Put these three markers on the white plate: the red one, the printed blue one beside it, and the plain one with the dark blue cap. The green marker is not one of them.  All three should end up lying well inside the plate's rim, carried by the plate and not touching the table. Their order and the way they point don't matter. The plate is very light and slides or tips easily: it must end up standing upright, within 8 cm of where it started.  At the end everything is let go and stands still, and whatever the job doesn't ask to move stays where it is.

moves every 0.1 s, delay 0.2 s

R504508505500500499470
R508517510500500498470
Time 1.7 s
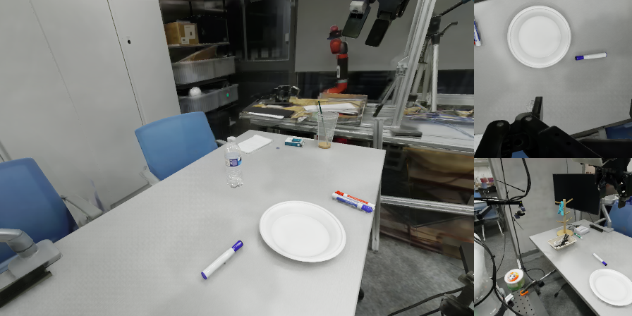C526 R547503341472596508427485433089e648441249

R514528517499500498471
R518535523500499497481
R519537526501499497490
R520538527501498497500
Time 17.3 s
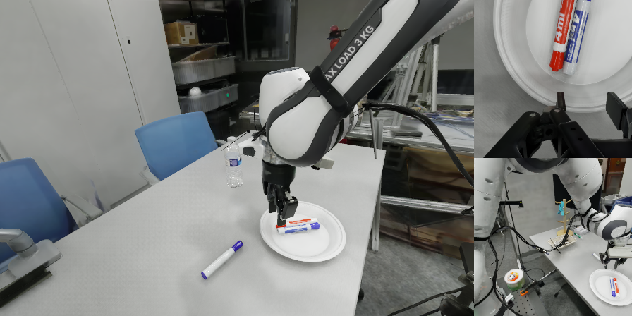C526 R518598356499600501531501405048e589461293

R463510485499485499500
R462510485499484499500
R457510483499483498500
R464509487499486498500
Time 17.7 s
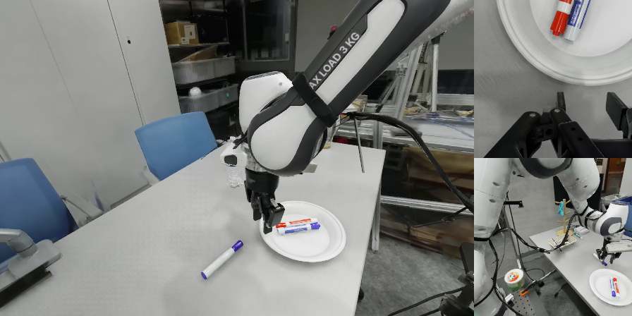C526 R507599351499600501543501410048e585464293

R464509487499486499500
R467509488499486499500
R469509489499486499500
R472508489499487499500
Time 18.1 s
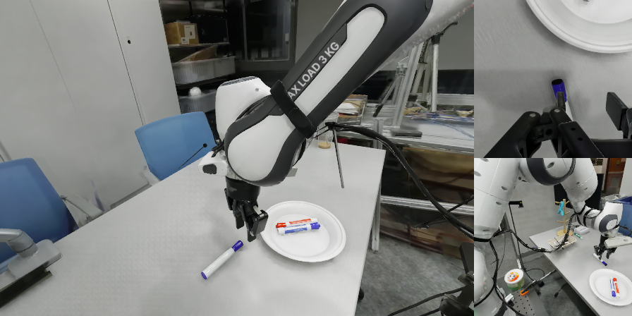C526 R497600347499600501554501416048e580468293

R476508490499489498500
R482508493499491498500
R485507494499492499500
R487507495499492499500
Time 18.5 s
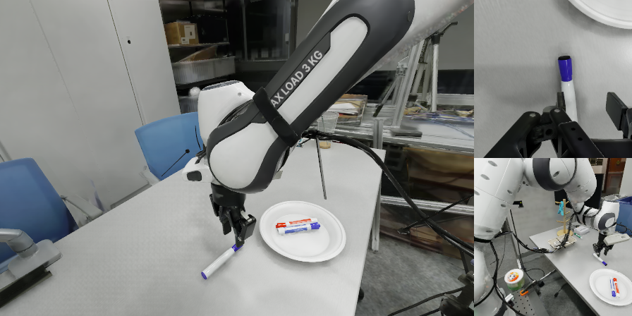C526 R490600344499600501562501422048e578471293

R488506494499492499500
R487506494499492499500
R487506493499492498500
R487507493499492498500
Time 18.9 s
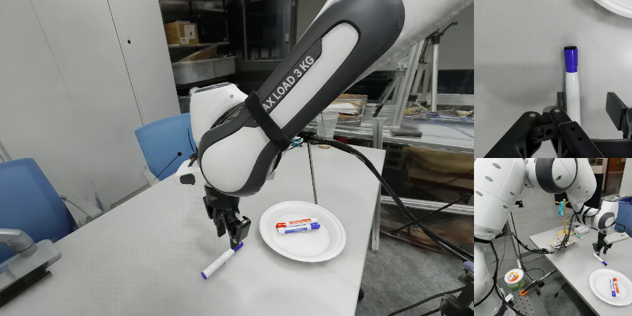C526 R486601343499600501566502425048e576473293

R489507494499494499500
R492507495499495499500
R495506496499496499500
R496505497499496499500
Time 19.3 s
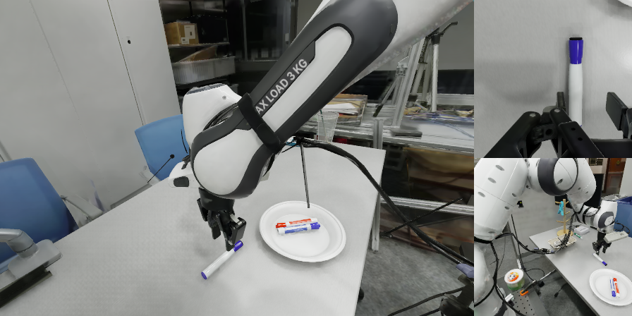C526 R484601342499600501569501428048e575474293

R497505497499496499500
R497505496499496499500
R497505496499497499500
R497504497
